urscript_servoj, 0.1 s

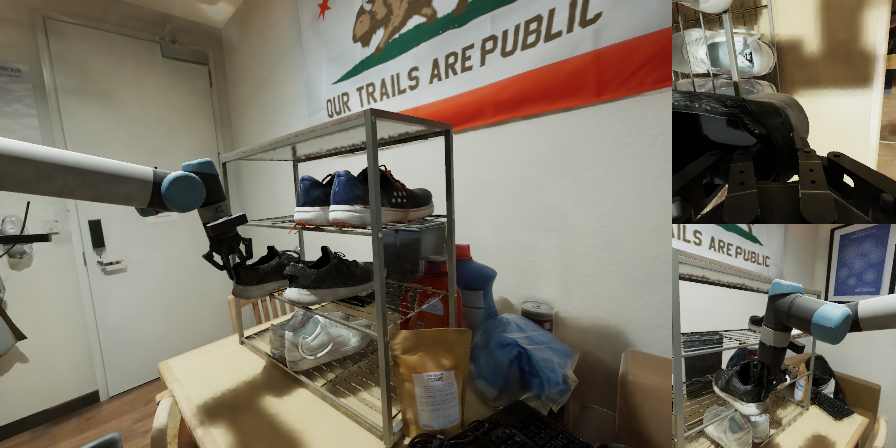R joints -181 -85 99 -116 -91 94, 574 117 299, 22 -2 -97, -97 9 -22, 17. Camera 222 -645 506, 69 72 -12, 71 -70 -7
servoj([-3.1661, -1.4870, 1.7205, -2.0332, -1.5829, 1.6332])
rq_move(203)

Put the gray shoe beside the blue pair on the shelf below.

servoj([-3.1644, -1.5228, 1.7393, -2.0669, -1.5862, 1.6339])
rq_move(115)
